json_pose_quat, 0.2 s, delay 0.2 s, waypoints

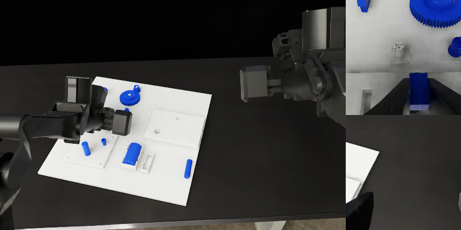R 356 -255 284, 77 -1 -64, 0 -100 2, 58. L 518 132 41, 71 -24 -66, -32 -95 -1, 11. Camera -120 -10 716, 68 -5 -73, -8 -100 -1
{"right": {"position": [0.356, -0.255, 0.284], "rotation": [0.010, 0.905, 0.006, 0.425], "gripper": 0.058}, "left": {"position": [0.518, 0.132, 0.041], "rotation": [0.063, 0.899, -0.149, 0.407], "gripper": 0.011}}

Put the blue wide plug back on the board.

{"right": {"rotation": [0.011, 0.904, 0.008, 0.426], "gripper": 0.059}, "left": {"position": [0.523, 0.103, 0.061], "rotation": [0.064, 0.899, -0.148, 0.408], "gripper": 0.008}}
